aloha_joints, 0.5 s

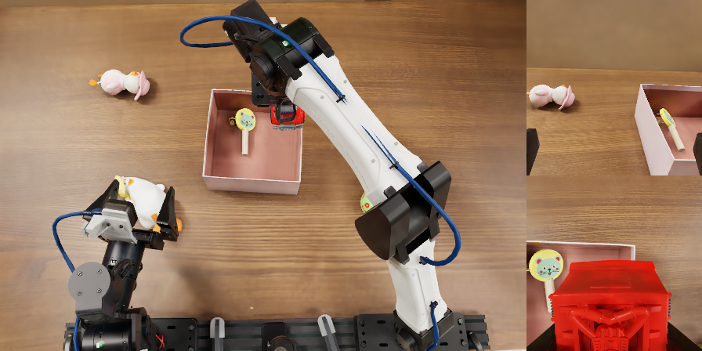R joints 35 126 131 -82 18 34, 414 -25 197, 34 -13 -93, -5 -99 12, 48. L joints 5 1 0 -4 15 -3, 240 225 182, 98 -18 -7, -18 -98 7, 95. Camera 32 26 896, 31 -1 -95, -2 -100 0
[0.091, 0.010, 0.009, -0.072, 0.266, -0.053, 1.00, 0.613, 2.207, 2.294, -1.430, 0.311, 0.597, 0.51]

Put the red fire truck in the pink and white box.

[0.091, 0.010, 0.009, -0.072, 0.266, -0.053, 1.00, 0.665, 2.365, 2.217, -1.314, 0.339, 0.651, 0.44]
